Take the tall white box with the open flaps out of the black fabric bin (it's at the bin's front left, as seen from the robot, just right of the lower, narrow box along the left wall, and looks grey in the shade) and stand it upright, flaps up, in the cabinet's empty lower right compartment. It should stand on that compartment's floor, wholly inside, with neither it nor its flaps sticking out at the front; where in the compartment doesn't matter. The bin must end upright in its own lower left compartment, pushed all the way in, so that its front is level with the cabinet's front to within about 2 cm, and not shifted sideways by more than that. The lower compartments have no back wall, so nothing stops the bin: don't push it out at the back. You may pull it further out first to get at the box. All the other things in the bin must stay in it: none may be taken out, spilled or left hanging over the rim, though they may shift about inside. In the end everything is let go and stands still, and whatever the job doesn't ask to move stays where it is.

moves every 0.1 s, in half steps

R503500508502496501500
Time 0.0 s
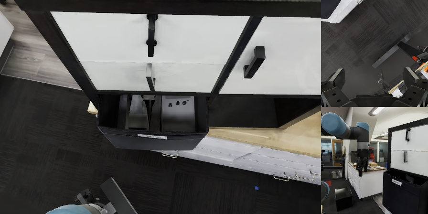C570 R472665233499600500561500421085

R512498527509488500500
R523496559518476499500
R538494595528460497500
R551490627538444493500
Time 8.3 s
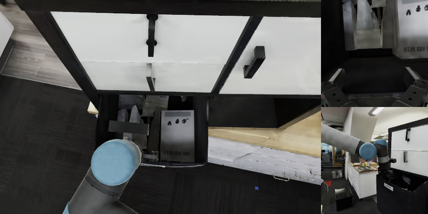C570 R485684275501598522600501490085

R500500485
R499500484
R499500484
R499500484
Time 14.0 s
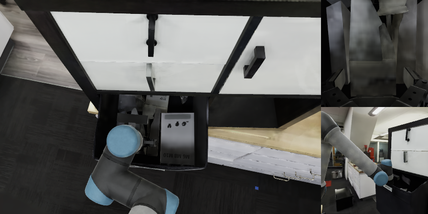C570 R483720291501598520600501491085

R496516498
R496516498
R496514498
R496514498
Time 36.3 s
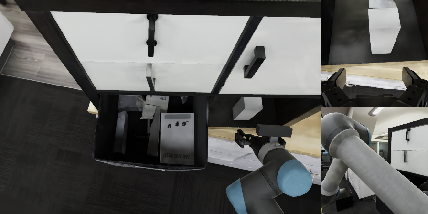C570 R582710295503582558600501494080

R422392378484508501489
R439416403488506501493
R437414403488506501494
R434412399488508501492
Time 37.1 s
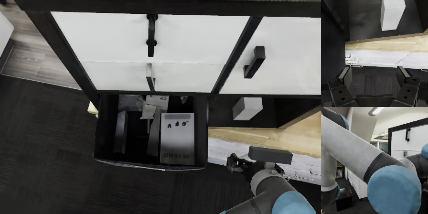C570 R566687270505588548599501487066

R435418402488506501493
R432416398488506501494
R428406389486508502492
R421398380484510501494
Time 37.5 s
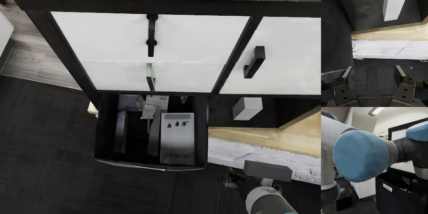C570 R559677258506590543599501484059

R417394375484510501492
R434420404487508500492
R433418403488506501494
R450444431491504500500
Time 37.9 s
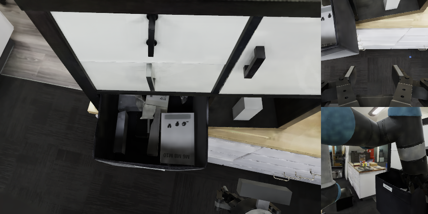C570 R551665246507592538598500481052

R464462450493504501500
R477478469
R486488483
R492494490
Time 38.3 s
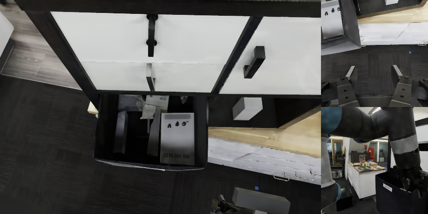C570 R548662241507593535598500480051

R494496493
R497496497
hold
hold
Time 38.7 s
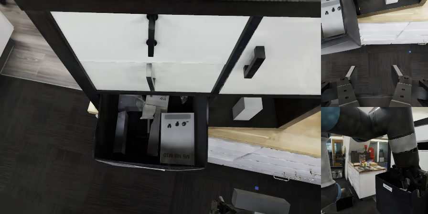C570 R547661241507593535598500479051

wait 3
R494512508502498501500
R473536525504494500500
R437574550507490499500
R395612575512486499500
R351644590514482498500
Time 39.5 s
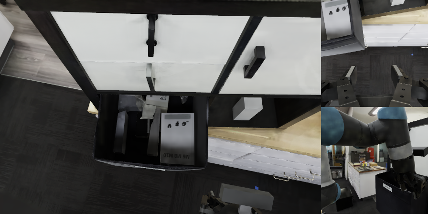C570 R541669245506592537598500482051

R312664592517480497500
R343630568514482498500
R328630557514482498500
R324620542513482500500
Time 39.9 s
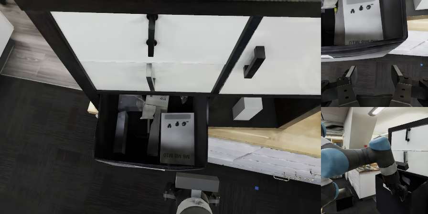C570 R521686255504590543599500490051

R326612532513482500500
R352590520513486501500
R394562510508490502500
R434536505506494501500
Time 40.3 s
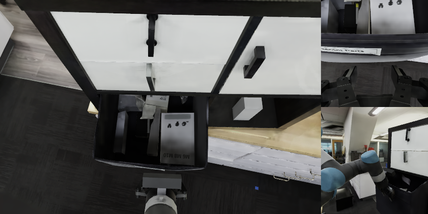C570 R504698258502588548600500496051

R463518503
R481508502
R490504502
R495502502
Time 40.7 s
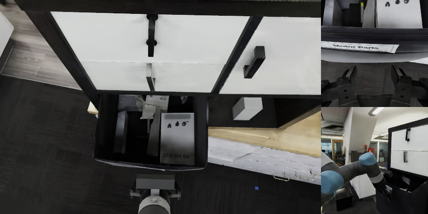C570 R501699258501587549600500496051

R495500502
hold
hold
hold
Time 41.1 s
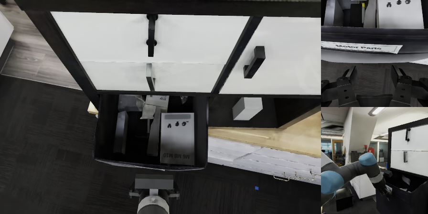C570 R500699258501587549600501497051

hold
R501500512
R503500523503500499500
R503500537
R504500544504500500500
R504500548507500499500
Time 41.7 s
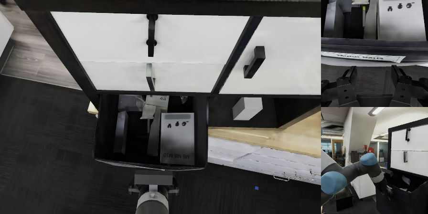C570 R500699261501587550600501497051

R503500550507500499500
R504500544507500499500
R504500544506500501500
R505500546
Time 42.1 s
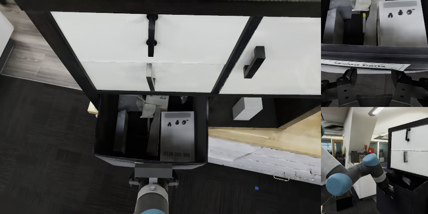C570 R500699267501585553600500497051

R504500548506500501500
R505500551506500501500
R504500553507500499500
R504500553507500499500
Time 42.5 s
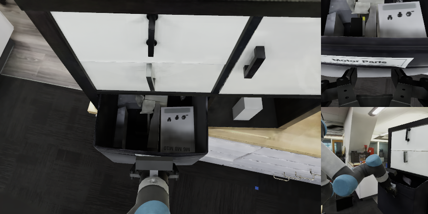C570 R500700272501584555600501497051

R503500546
R502500547
R502500547504500500500
R503500550506500501500
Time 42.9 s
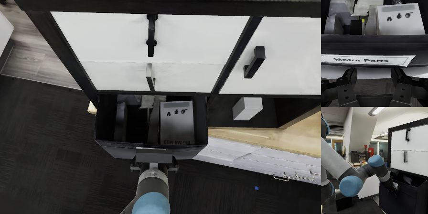C570 R500700278501583556600501497051

R505500551506500501500
R504500553507500499500
R504500553507500499500
R503500546
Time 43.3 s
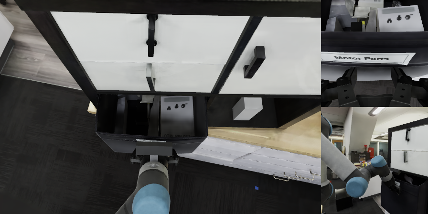C570 R500700283501581559600501497051

R503500546
R504500548504500500500
R505500551506500501500
R504500553506500501500
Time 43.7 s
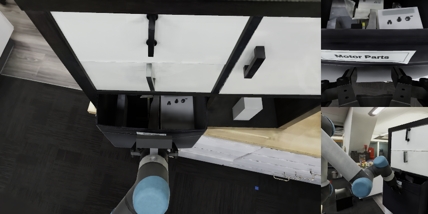C570 R500700289501580560600501497051

R504500553507500499500
R504500553507500499500
R505500546507500499500
R505500546
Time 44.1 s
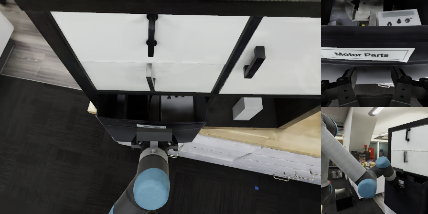C570 R500700294501578563600501497051

R504500548506500501500
R503500550
R502502552506500501500
R502502552507500499500
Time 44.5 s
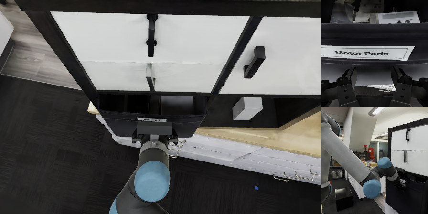C570 R500699300501577564600501497051

R503502550507500499500
R505502546
R504500535
R505500533
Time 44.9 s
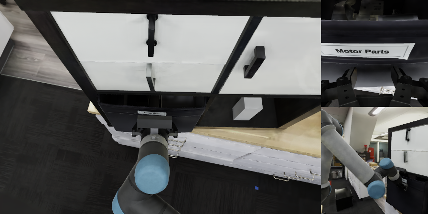C570 R500699305501575566600501497051

R504502530
R504502530503500499500
R504502528
R504502528
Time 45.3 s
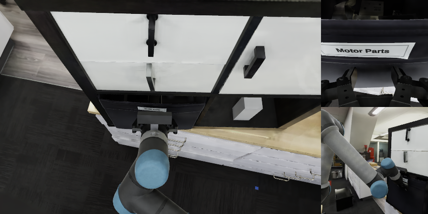C570 R500699308501574567600501497051

R503502526504500500500
R504502524
R505502522
R504502520
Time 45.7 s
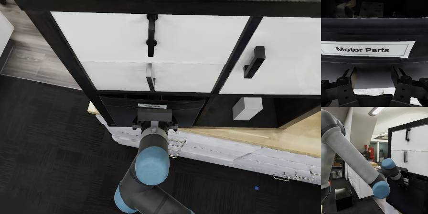C570 R501699311501573568600501497051

R504502520
R503502517
R503502517
R504502515503500499500
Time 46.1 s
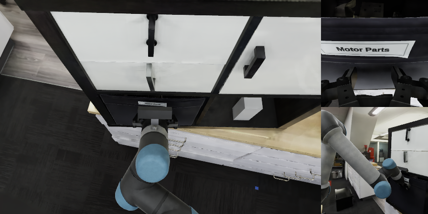C570 R501699312501573568600501497051

R504502515
R503502512
R503502512
R503502512
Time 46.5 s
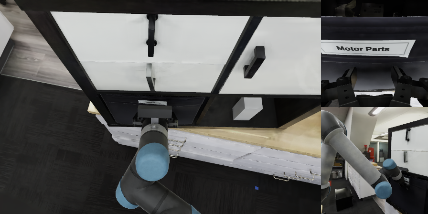C570 R501699313501572569600501497051

R503502512
R503502512
R503502512
R503502512
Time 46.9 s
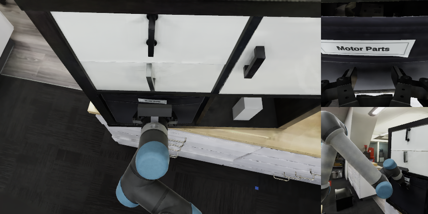C570 R501699314501572569600501497051

R503502512
R504502511
R505502509
R504502506
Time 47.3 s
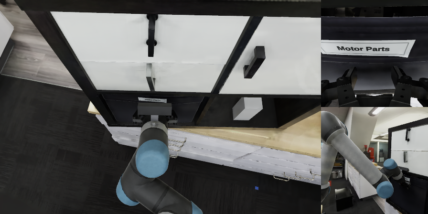C570 R501699315501572569600500497051

R504502506
R503504503
R503504503
R504504502
R504504502
R502502501
